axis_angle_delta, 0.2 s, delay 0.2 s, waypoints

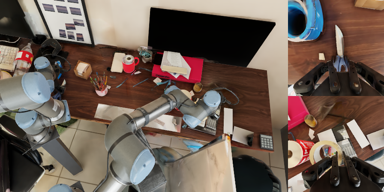R 859 -212 97, 25 8 -96, 31 -95 0, 18. L 182 421 22, 0 1 -100, 70 -72 -1, 42. Camera 235 -535 1326, 27 43 -86, 86 -52 0

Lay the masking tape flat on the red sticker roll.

right position: -0.3 3.9 7.1; rotation: -0.03 -1.00 -0.07 0.5; gripper: 0.0
left position: 0.0 -0.2 -0.1; rotation: -0.47 0.26 -0.84 0.9; gripper: 0.1
